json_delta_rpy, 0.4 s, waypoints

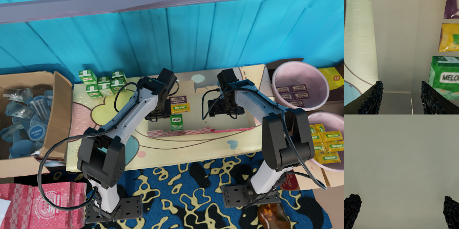R 340 -213 14, 8 -1 -100, -3 -100 1, 93. L 331 64 76, 5 4 -100, -1 -100 -4, 46. Camera 33 24 872, 35 -2 -94, -10 -99 -2

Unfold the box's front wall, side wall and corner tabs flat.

{"right": {"position": {"x": 0.7, "y": -0.6, "z": -5.0}, "rotation": {"roll": 0.5, "pitch": 0.1, "yaw": 0.2}, "grip": 1.00}, "left": {"position": {"x": -11.0, "y": -2.7, "z": 12.7}, "rotation": {"roll": -1.7, "pitch": 0.8, "yaw": -0.1}}}
